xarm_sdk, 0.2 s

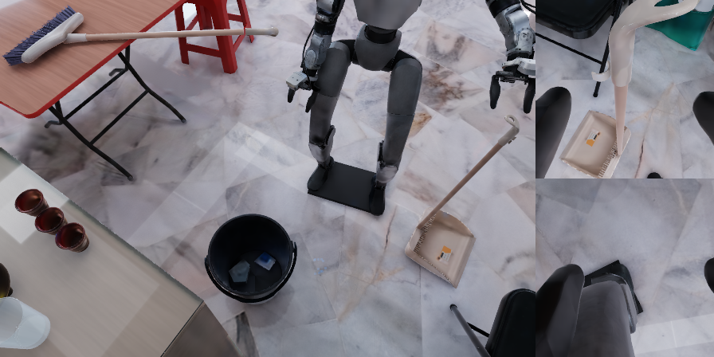R 131 -198 535, 43 -13 -89, -39 -92 -5, 69. L 161 385 749, 81 13 -57, 24 -96 11, 69. Camera 1008 53 1501, -48 -22 -85, -35 93 -4
right.set_servo_cartesian([131.2, -198.1, 535.5, -176.8, -26.6, -24.5])
right.set_gripper_position(850)
left.set_servo_cartesian([160.7, 384.5, 749.0, 168.7, -54.2, 23.3])
left.set_gripper_position(850)

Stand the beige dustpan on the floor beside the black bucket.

left.set_servo_cartesian([160.1, 391.6, 756.8, 170.3, -55.3, 22.4])
